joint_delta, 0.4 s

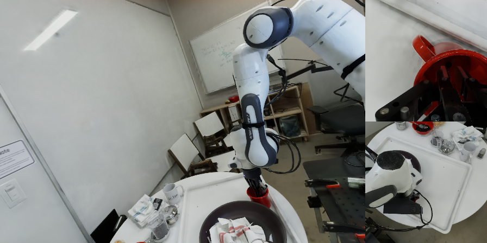R joints -21 30 0 -147 -5 177 -52, 395 -138 56, -1 0 -100, -61 79 1, 15. Camera 301 570 649, 40 -89 -21, -88 -32 -34

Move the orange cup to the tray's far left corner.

R474379521475508405485519
